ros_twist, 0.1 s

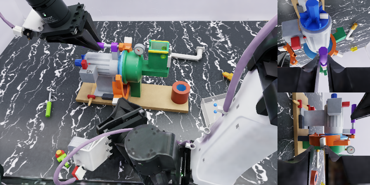R 191 61 100, 76 64 -14, 18 -1 98, 22. L 320 135 184, 22 -27 -94, 96 -8 25, 14. Camera -104 -8 483, 67 5 -74, 6 -100 -2

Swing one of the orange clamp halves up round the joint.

right_twist: {linear: {x: 0.000, y: 0.000, z: 0.000}, angular: {x: 0.00, y: 0.00, z: 0.00}}
right_gripper: {position: 0.022}
left_twist: {linear: {x: 0.000, y: 0.000, z: 0.000}, angular: {x: 0.00, y: 0.00, z: 0.00}}
left_gripper: {position: 0.000}
